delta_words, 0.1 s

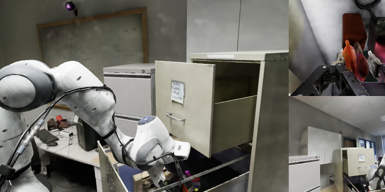R 156 535 665, 46 88 13, -30 2 95, 46. Camera 795, -1 23 97, 100 3 0

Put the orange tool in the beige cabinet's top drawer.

R left 3 up 35 near 3 tipaway 0 close 40
